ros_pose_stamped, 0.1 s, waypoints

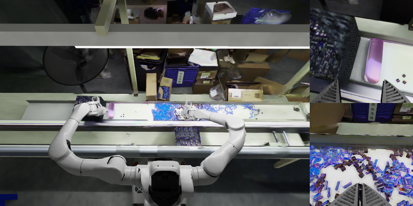R 644 -225 34, 55 1 -84, 2 -100 0, 4. L 552 471 186, 46 10 -88, 20 -98 -1, 71. Camera -174 41 1381, 56 0 -83, 0 -100 0
right_pose: {position: {x: 0.6437, y: -0.2249, z: 0.0336}, orientation: {x: -0.958, y: -0.010, z: -0.286, w: 0.005}}
right_gripper: {position: 0.0037}
left_pose: {position: {x: 0.5519, y: 0.4709, z: 0.1860}, orientation: {x: -0.965, y: -0.097, z: -0.242, w: 0.027}}
left_gripper: {position: 0.0709}

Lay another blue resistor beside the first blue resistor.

right_pose: {position: {x: 0.6436, y: -0.2119, z: 0.0506}, orientation: {x: -0.959, y: -0.013, z: -0.284, w: 0.007}}
right_gripper: {position: 0.0000}
left_pose: {position: {x: 0.5519, y: 0.4709, z: 0.1858}, orientation: {x: -0.965, y: -0.096, z: -0.243, w: 0.027}}
left_gripper: {position: 0.0718}
